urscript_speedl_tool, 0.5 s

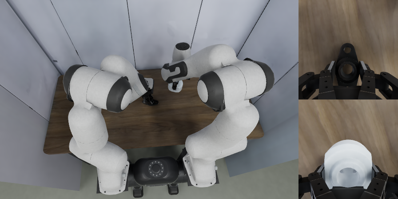R 156 985 657, 1 100 -1, -29 0 -96, 67. L -9 1049 575, 39 92 -5, -10 -2 -100, 40. Camera 1110, -1 88 48, 100 2 0

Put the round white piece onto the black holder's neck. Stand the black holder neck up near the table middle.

speedl(in_tool([0.001, 0.000, 0.001, 0.00, 0.00, 0.00]), a=5) # right
rq_move(173) # right
speedl(in_tool([-0.007, -0.001, 0.017, 0.00, 0.00, 0.00]), a=5) # left
rq_move(255) # left
